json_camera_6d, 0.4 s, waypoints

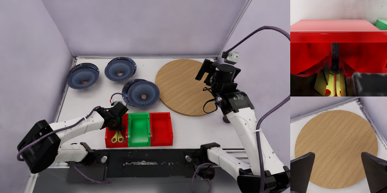R 313 -105 689, 26 -61 75, 95 31 -8, 87. L -155 182 850, 2 20 98, 100 -5 -1, 15. Camera 856, 0 -51 -86
{"right": {"position": [0.313, -0.105, 0.689], "rotation": [0.180, -0.731, -0.658, 0.949, 0.305, -0.079], "gripper": 0.087}, "left": {"position": [-0.155, 0.182, 0.850], "rotation": [-0.044, -0.978, 0.204, 0.999, -0.047, -0.011], "gripper": 0.015}}

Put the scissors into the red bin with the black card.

{"right": {"position": [0.313, -0.106, 0.689], "rotation": [0.180, -0.731, -0.658, 0.949, 0.305, -0.079], "gripper": 0.087}, "left": {"position": [-0.158, 0.185, 0.856], "rotation": [-0.047, -0.979, 0.200, 0.999, -0.047, 0.001], "gripper": 0.000}}
